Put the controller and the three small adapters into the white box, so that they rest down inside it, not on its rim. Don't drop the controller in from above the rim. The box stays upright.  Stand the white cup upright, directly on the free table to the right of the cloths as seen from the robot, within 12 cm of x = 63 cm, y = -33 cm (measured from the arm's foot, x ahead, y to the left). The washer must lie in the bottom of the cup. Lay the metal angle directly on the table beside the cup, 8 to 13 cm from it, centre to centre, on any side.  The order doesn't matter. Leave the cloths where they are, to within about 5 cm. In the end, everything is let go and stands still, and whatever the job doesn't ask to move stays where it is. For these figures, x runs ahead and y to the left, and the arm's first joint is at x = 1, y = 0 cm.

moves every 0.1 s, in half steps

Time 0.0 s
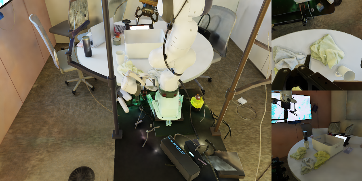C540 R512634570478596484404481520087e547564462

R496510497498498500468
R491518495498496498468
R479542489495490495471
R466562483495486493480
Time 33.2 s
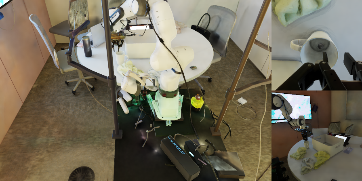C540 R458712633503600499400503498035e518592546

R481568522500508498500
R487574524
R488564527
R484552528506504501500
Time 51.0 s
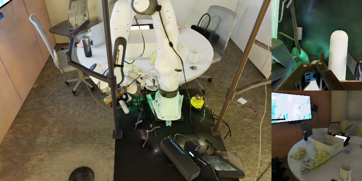C540 R481733485550587500419547465045e506574505

R499514506503502505500
R495512505
R493510505
R493510505
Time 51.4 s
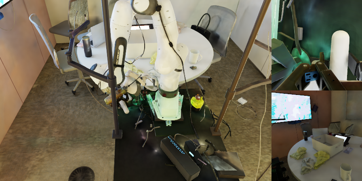C540 R481734486549587500418546466045e506574505

R493510505
R495510503502502502460
R498508500502502502460
R499506496500502500460
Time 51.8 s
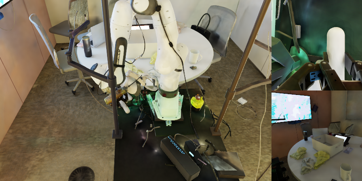C540 R481734487548588500417545467033e506574505

R501504494500500500466
R501498494500500500468
R501498494500500500468
R501498496500500500468
R501498496
R501498496
R501498496
R501498496
R501498496
R501498496
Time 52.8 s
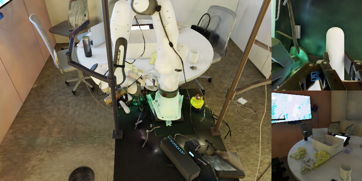C540 R481734487548588501417545467031e506574505

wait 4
R490494501
R481488504
R462480513
R442470522500502500490
R438468542500506500490
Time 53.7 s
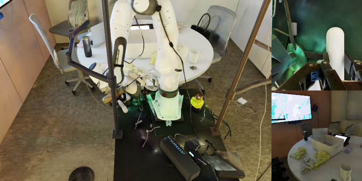C540 R476733488546589501416544468031e506573505

R442468559498510502490
R445470593497516504490
R447470620495518505490
R443464654495516509490
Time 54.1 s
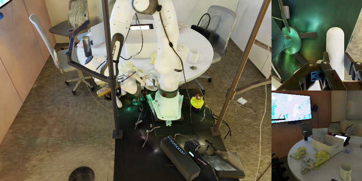C540 R467730499542591499412540476031e509573507

R438458673494514513490
R440452686494508515490
R444446690494502515490
R452442689496492516490
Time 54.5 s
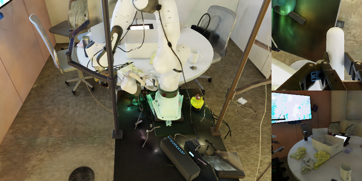C540 R458724526532595497407531481031e513572512

R460438688496482516490
R470432688496470516490
R480428691496460516490
R492422693498450516490
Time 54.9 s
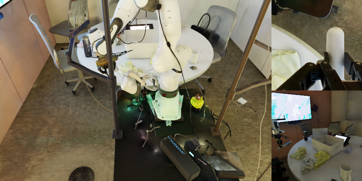C540 R452715553522597500407521470031e518571515

R499420696500442516490
R516424696500438514490
R525428697502436512490
R542436697503436506490
